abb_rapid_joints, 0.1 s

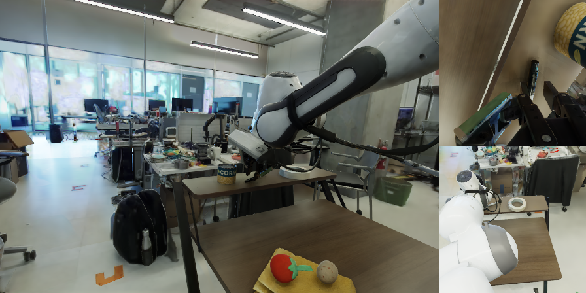R joints 21 68 -18 -57 4 147 81, 866 143 155, 43 -11 -90, 83 43 35, 27. Camera 277 547 371, 89 -42 -17, -42 -91 5
MoveAbsJ [21.5,67.7,-17.9,-57.1,3.6,147.1,80.6], vmax, fine, tool0;
g_MoveTo 27.3;

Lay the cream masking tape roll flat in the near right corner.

MoveAbsJ [21.9,58.9,-17.3,-65.9,2.9,147.3,76.2], vmax, fine, tool0;
g_MoveTo 26.8;
